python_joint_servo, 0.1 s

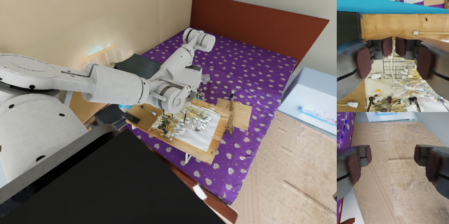R joints 110 -89 72 83 -10 -57 -158, 717 -437 -7, 73 -3 -68, -4 -100 0, 101. L joints -142 -98 79 -54 15 98 -12, 677 498 27, 11 2 -99, 25 -97 1, 16. Torso joints 330. Base. Head 45 50. Camera 44 47 798, 46 45 -76, 70 -71 0
right.servo_j([1.926, -1.546, 1.255, 1.443, -0.169, -1.000, -2.762])
right.gripper.move(0.101)
left.servo_j([-2.486, -1.714, 1.373, -0.936, 0.256, 1.713, -0.204])
left.gripper.move(0.016)
torso.move(0.330)
base.move(0.000, 0.000, 0.000)
head.move(0.779, 0.869)

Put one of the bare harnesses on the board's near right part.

left.servo_j([-2.489, -1.714, 1.373, -0.940, 0.256, 1.716, -0.204])
head.move(0.776, 0.870)
